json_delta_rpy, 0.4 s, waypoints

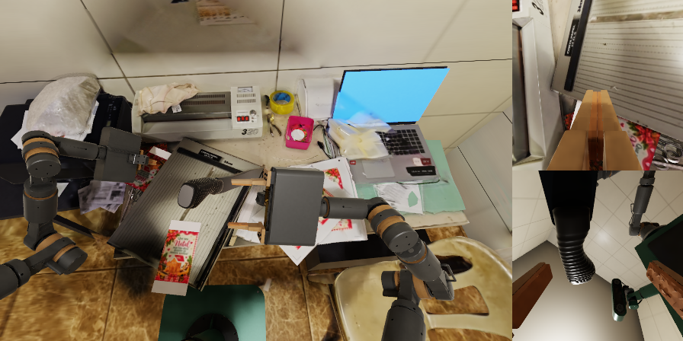R 293 -173 396, -2 98 19, -78 11 -62, 71. L 533 117 153, 30 -52 -80, -90 14 -42, 0. Camera 137 -203 793, 49 -1 -87, -2 -100 0

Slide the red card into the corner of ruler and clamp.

{"right": {"position": {"x": 19.0, "y": -8.3, "z": 18.6}, "rotation": {"roll": 0.9, "pitch": 3.0, "yaw": -1.0}, "grip": 1.00}, "left": {"position": {"x": -0.1, "y": 0.0, "z": 0.0}}}
